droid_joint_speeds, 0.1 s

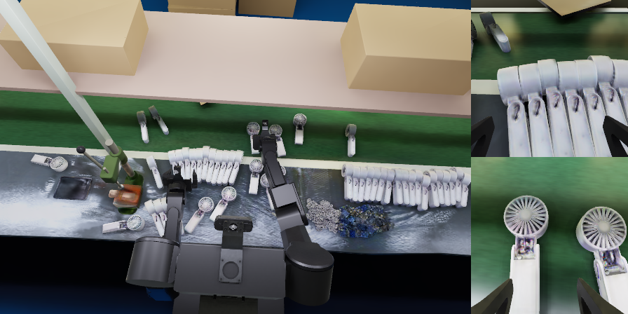R joints -38 2 23 -59 -15 -12 50, 644 -118 85, 69 7 -72, 10 -99 0, 57. L joints -4 -4 2 104 4 1 -33, 443 239 101, 92 4 -39, 4 -100 -1, 99. Camera -92 -1 1268, 47 1 -88, 5 -100 2

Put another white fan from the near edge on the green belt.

[0.10, 0.04, 0.00, -0.19, 0.02, -0.02, -0.01, 0.42, 0.00, 0.00, 0.00, 0.00, 0.00, 0.00, 0.00, 0.01]
